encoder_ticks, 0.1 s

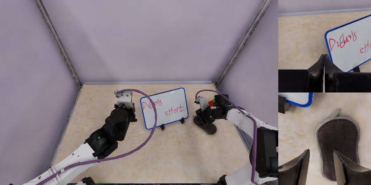R joints -7 96 62 -30 -20 -38, 369 -310 64, 44 30 -85, 58 -81 1, 39. L joints -44 63 52 0 -30 -11, 324 110 292, 96 -23 -17, -21 -97 10, 0. Camera -46 72 813, 66 1 -75, 0 -100 -1
1970,3137,2751,1710,1818,1617,39,1543,2765,2641,2052,1706,1919,0

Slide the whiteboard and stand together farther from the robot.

1998,3098,2691,1786,1836,1684,38,1489,2850,2683,2018,1604,1843,0
